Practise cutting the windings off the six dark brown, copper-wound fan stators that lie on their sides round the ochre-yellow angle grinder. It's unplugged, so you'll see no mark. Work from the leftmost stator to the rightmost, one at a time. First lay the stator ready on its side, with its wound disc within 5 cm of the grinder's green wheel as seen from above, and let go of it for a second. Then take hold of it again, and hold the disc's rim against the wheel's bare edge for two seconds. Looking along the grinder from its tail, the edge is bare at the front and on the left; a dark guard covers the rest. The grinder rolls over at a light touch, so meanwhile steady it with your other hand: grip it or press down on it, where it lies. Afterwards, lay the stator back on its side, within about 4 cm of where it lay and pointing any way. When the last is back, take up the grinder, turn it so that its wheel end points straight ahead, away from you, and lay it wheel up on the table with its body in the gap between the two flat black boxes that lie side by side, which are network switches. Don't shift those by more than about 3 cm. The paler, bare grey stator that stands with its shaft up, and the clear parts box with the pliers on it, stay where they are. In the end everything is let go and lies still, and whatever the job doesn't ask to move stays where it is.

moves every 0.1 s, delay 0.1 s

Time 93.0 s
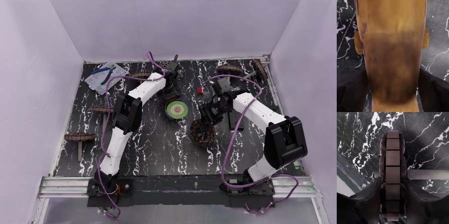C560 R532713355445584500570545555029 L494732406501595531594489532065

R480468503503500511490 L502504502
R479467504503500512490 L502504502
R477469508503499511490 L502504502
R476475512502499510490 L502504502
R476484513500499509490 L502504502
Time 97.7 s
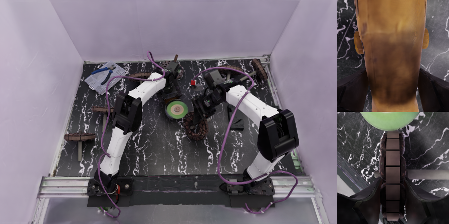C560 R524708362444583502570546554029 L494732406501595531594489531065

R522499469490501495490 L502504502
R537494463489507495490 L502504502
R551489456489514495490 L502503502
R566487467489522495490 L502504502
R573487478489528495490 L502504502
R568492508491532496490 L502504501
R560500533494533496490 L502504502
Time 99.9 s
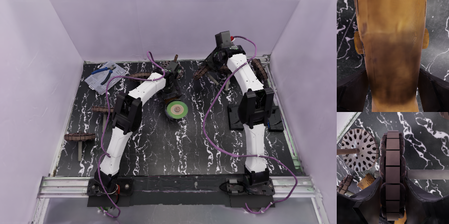C560 R542701438488579560571549450029 L494732406501595531594489531065

R522467545527524495490 L502504502
R523466537527519494490 L502504502
R524467534527516494490 L502504501
R525464530526516493490 L502504502
R525457529527515493490 L502504502
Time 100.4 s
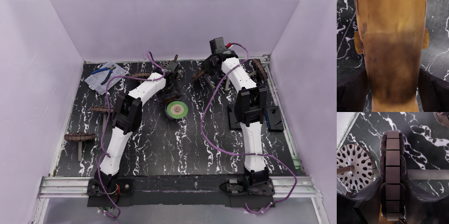C560 R541713441494580560565549442029 L494732406501595531594489531065

R525452531528515493490 L502504502
R524456532528515493490 L502504502
R528483519517514489490 L502504502
R533509508508513486490 L502504502
R539533491495512481490 L502504502
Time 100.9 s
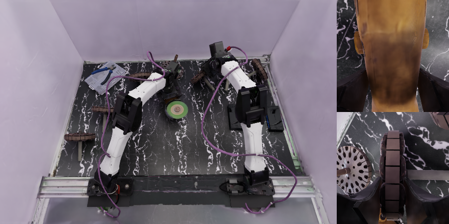C560 R541715442493578562565551443029 L494732406501595531594489531065

R546557474483511476490 L502504502
R549568463476509473540 L502504502
R553579453468508470540 L502504502
R552575451469508470540 L502504502
R553578448469508470512 L502504502
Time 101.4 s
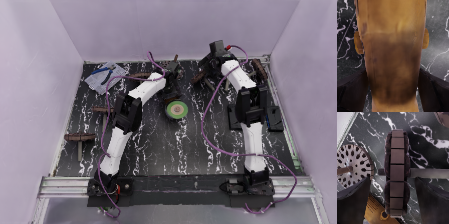C560 R540714442492578562565551443067 L494732406501595531594489531065

R553573443471508471508 L502504502
R552563444473508471505 L502504502
R552548438475510473500 L502504502
R553530432477512476500 L502504502
R560510433479521486495 L502504502
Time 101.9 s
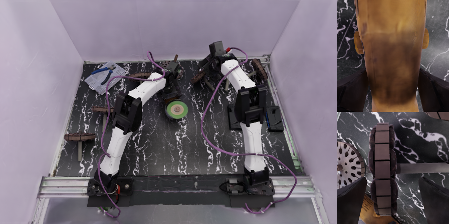C560 R541717437494583555565545439076 L494732406501595531594489531065

R566493439483529495495 L502504502
R575493454483536503490 L502504502
R585506465481540508494 L502504502
R588525480477542511495 L502504502
R584538489475541513500 L502504502
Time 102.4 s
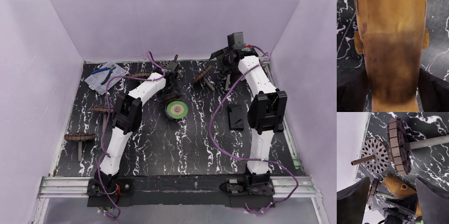C560 R552692432486578561535561429066 L494732406501595531594489531065

R574542494475537511500 L502504502
R565550498475534509500 L502503502
R554568494472528504500 L502504502
R547581490469523500500 L502504502
R540587483469518494500 L502504502
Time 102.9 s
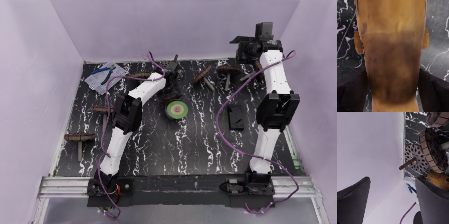C560 R568677440478570568491568427066 L494732406501595531594489531065

R536586480470515490500 L502504502
R534586478470513486500 L502504502
R533587477471512485500 L502504502
R534587478471511484500 L502504502
R534588478471511483500 L502503502
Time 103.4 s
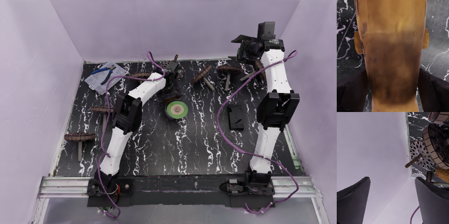C560 R569677441476570567483564426066 L494732406501595531594489531065

R534586478472511483500 L502504502
R533576478475510484500 L502503502
R530556479481509484500 L502504502
R527532484487508485500 L502504502
R523516490493507487500 L502504502
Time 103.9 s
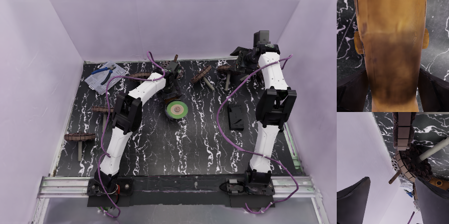C560 R572695437480583552483549415066 L494732406501595531594489531065

R518507495496506488500 L502504502
R516504499499505490500 L502504502
R513501500500505492500 L502504502
R509499502501504494500 L502504502
R506498502501503496500 L502503502
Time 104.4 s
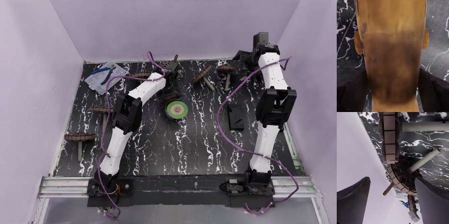C560 R576699434489587547484545412066 L494732406501595531594489531065

R503495502 L502503502
R500495502 L502504502
R498494502 L502504502
R498494501 L502504502
R498494501 L502504502
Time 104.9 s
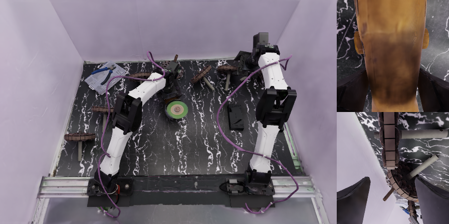C560 R578700435493588547484546413066 L494732406501595531594489531065

R499494501 L502504502
R498494501 L502504502
R499494501 L502504502
R499495501 L502504502
R497503506 L502504502
R495511511502499501500 L502504502
R493524518 L502504502
R492538523500498501500 L502504502
R491550525498498501500 L502504502
R491560525496498501500 L502504502
R493553522496499501500 L502504502
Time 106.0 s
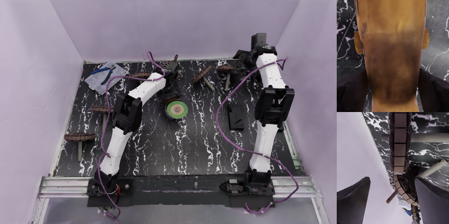C560 R577704440493586550484549414066 L494732406501595531594489531065

R495536519 L502504502
R496518516 L502504502
R496510512 L502504502
R496511509 L502504502
R496514507 L502504502
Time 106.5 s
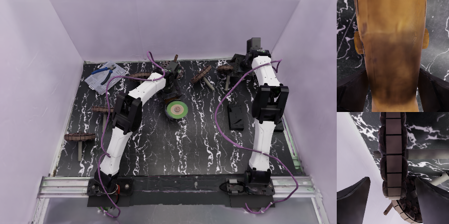C560 R577712443492587549484547413066 L494732406501595531594489531065

R496515506 L502504502
R496515506 L502504502
R496515504 L502504501
R497512502 L502504502
R499506501 L502504502
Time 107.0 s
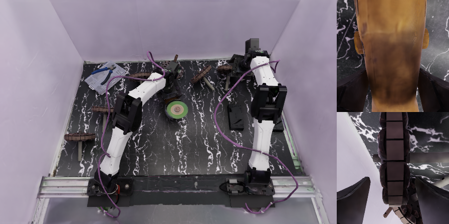C560 R576716445492587548484547413066 L494732406501595531594489531065

L502504502
R501496501 L502504502
R501497500 L502504502
R501498500 L502504502
L502504502
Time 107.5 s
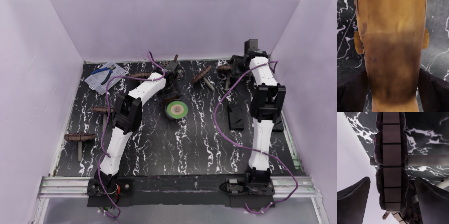C560 R575716445492587548484546413066 L494732406501595531594489531065

L502504502
L502504502
L502504502
L502503502
R501500499500500500460 L502504502
R500500499500500500460 L502504502
R500500499500500500460 L502504502
R500500499500500500471 L502504502
R500500499500499500472 L502504502
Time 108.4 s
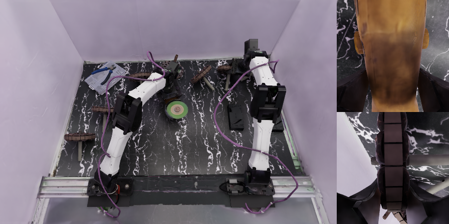C560 R575716445492587548484547413029 L494732406501595531594489531065

R500500499500499500472 L502504502
R498475508509499501490 L502504502
R497449517518499502490 L502504502
R495419524527498502490 L502504502
R493390532536497503490 L502504502
R490360532542496504490 L502504502
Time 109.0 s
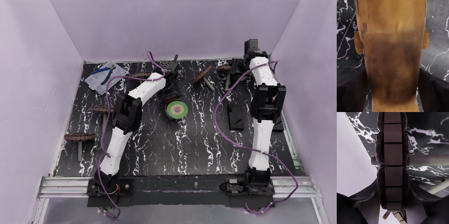C560 R575716445492587549484547413029 L494732406501595531594489531065

R489329532549495504490 L502504502
R491319518550493504490 L502504502
R493309504551492503490 L502504502
R485309483551487503490 L502504502
R476306466552483503490 L502504502
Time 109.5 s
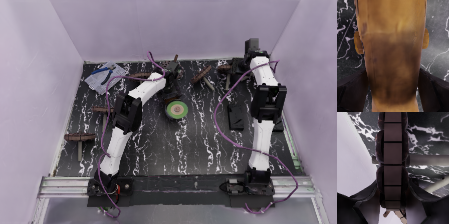C560 R575715443491587548484546413029 L494732406501595531594489531065

R459309458554480503490 L502504502
R443314460556479505490 L502504502
R432329468556480507490 L502504502
R424349473553481509490 L502504501
R420369475549482511490 L502504502
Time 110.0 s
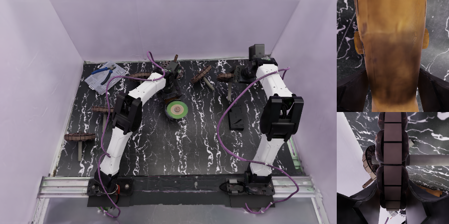C560 R567700417487586549495549413029 L494732406501595531594489531065

R424384475544485513490 L502504502
R431390477543488515490 L502504502
R437390481543491517490 L502504502
R444391491546493518490 L502504502
R448392501548493520490 L502504502
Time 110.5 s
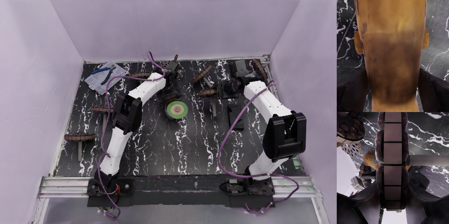C560 R544701393477587544510547412029 L494732406501595531594489531065

R458402516548494520490 L502504502
R466412529547494520490 L502504502
R475420538544497519490 L502504502
R479422544543498519490 L502504502
R479417546542498519490 L502504502
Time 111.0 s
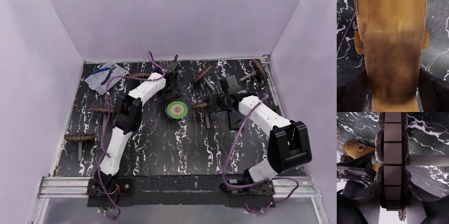C560 R536710383473585545515549414029 L494732406501595531594489531065

R478414550543498519490 L502504501
R476415553542498519490 L502504502
R476421554542498519490 L502504502
R480440546534499516490 L502504502
R485459538525499512490 L502504502
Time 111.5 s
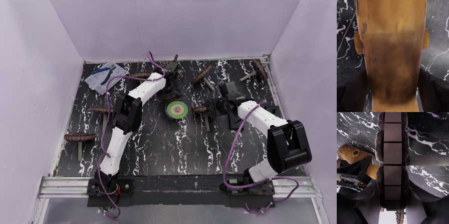C560 R537715382473584547514552416029 L494732406501595531594489531065

R493472525514500507490 L502504502
R500487512504500502490 L502504502
R504494504499501498540 L502504502
R507501496493501495540 L502503502
R507501496493501495540 L502504502
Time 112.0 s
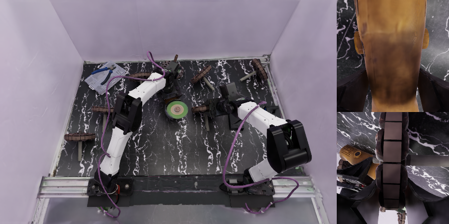C560 R537715383472583548513553416048 L494732406501595531594489531065

R507506494493500496512 L502504502
R507510494494500496507 L502504502
R506509496495500497500 L502504502
R506507498497500497500 L502504502
R505506499497500497500 L502504501
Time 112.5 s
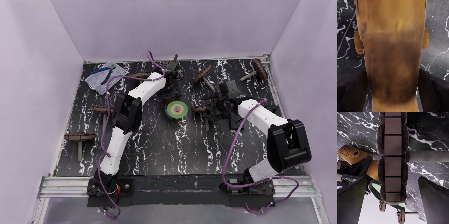C560 R537715382473585545513549414076 L494732406501595531594489531065

R504504500498500497500 L502503502
R503502501 L502504502
R503500501 L502504501
R502500500 L502504502
L502504502
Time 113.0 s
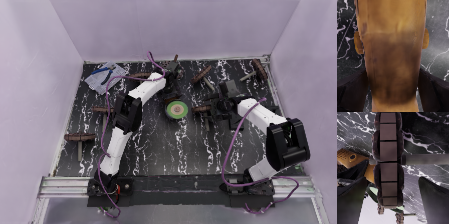C560 R538716382475587543514547413076 L494732406501595531594489531065

L502504502
L502504502
L502504502
R498499500500499501479 L502504502
R496498500500497501479 L502504502
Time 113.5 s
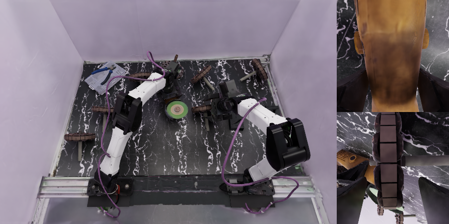C560 R538716382476587543515547413073 L494732406501595531594489531065

R496498500500497501474 L502504502
R497498500500498501488 L502504502
R497499500500498501492 L502504502
R497500499 L502504502
R497499499 L502504502
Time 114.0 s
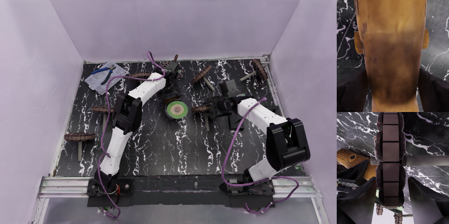C560 R538716382476587543516547413045 L494732406501595531594489531065

R498500500 L502504502
R498500500500500501460 L502504502
R499500500500500501460 L502504502
R499500500500500501468 L502504502
R500501498499500500472 L502504502
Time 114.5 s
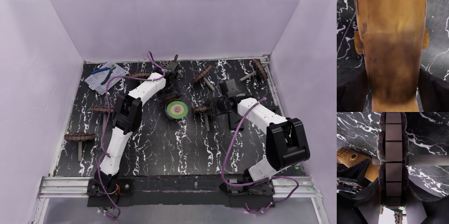C560 R538715383475587543516548414029 L494732406501595531594489531065

R500501498499500500472 L502504502
R500501498499500500472 L502503502
R488459520515499508490 L502504502
R476417542531497517490 L502504502
R476418541531497517490 L502504502
R477419541531498516490 L502504502
R477419540530497516490 L502504502
R477419540530497516490 L502504502
R486431538522499510490 L502504502
R496442535514500505490 L502504502
R496444535514500505490 L502504502
R494445537517500506490 L502504502
R490446536521500508490 L502504502
